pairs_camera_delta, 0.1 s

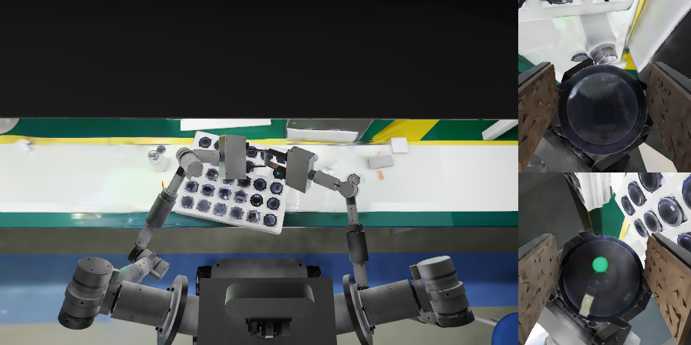R 41 -53 1256, -83 -36 43, -2 78 63, 47. L 7 -50 1257, 81 1 59, 0 -100 2, 47. Camera 1369, 2 -32 -95

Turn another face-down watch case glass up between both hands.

R: grip=-8 | L: rotation rx=+0.0 ry=+0.0 rz=-0.1 grip=-12
